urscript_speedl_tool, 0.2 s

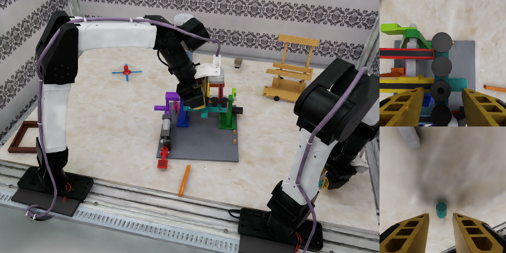R 358 730 529, -19 98 -3, 29 3 -96, 29. L 32 603 723, 46 89 -5, -8 -1 -100, 48. Camera 755, 0 70 71, 100 1 0

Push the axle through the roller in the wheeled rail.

speedl(in_tool([0.000, 0.002, 0.013, 0.01, -0.02, 0.02]), a=5) # right
rq_move(177) # right
speedl(in_tool([-0.001, 0.004, -0.032, -0.02, -0.04, 0.01]), a=5) # left
rq_move(124) # left
